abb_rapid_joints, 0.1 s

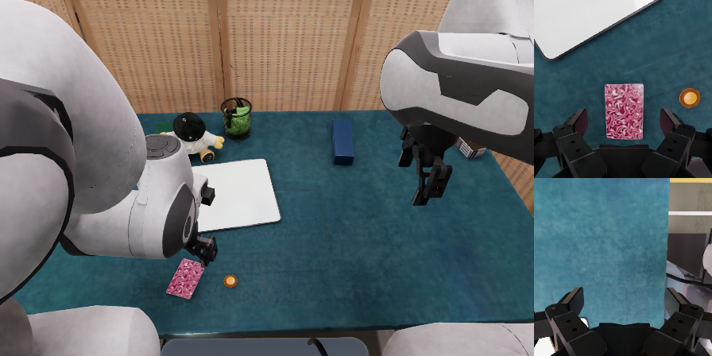R joints 1 -40 0 -155 0 113 44, 324 -246 286, -3 -1 -100, -100 -3 3, 85. L joints 10 -13 -32 -174 -21 163 -31, 291 172 68, 2 1 -100, -28 -96 -2, 78. Camera -111 13 769, 67 -1 -74, 1 -100 2
T_ROB_R: MoveAbsJ [0.8,-40.0,0.2,-154.8,-0.3,113.1,44.3], vmax, fine, tool0;
T_ROB_R: g_MoveTo 84.9;
T_ROB_L: MoveAbsJ [10.1,-12.9,-32.5,-173.9,-20.7,162.9,-30.9], vmax, fine, tool0;
T_ROB_L: g_MoveTo 77.9;

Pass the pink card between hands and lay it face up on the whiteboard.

T_ROB_L: MoveAbsJ [18.3,-2.9,-36.1,-172.3,-8.9,169.9,-38.2], vmax, fine, tool0;
T_ROB_L: g_MoveTo 78.0;
